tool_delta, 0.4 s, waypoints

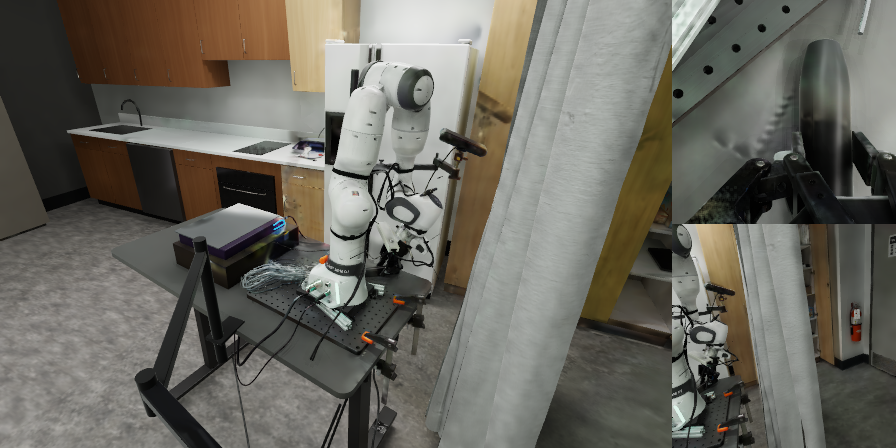R 173 710 1097, -44 88 16, -21 -27 94, 40. Camera 727, 0 43 90, 100 0 0

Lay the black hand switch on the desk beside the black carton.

R502504455499499500460
